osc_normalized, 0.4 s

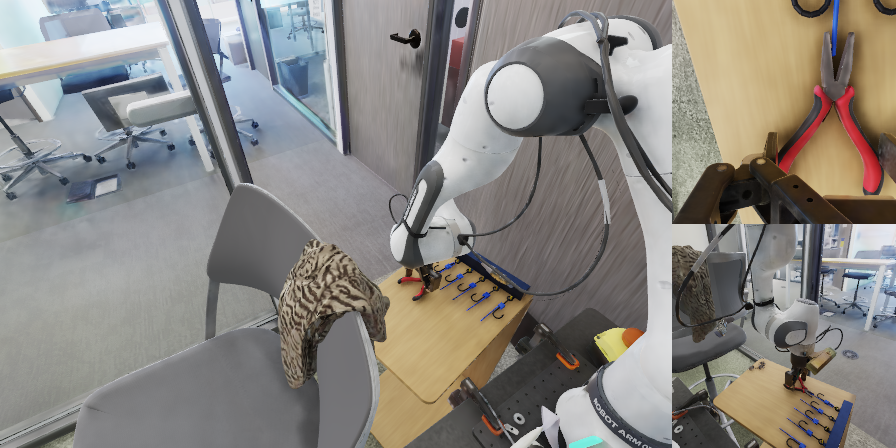R 478 -31 41, 0 5 -100, -100 7 0, 74. Camera 70 435 840, 65 -35 -67, -54 -83 -9

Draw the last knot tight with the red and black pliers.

[-0.013, -0.002, 0.014, 0.003, 0.012, -0.004, 0.61]
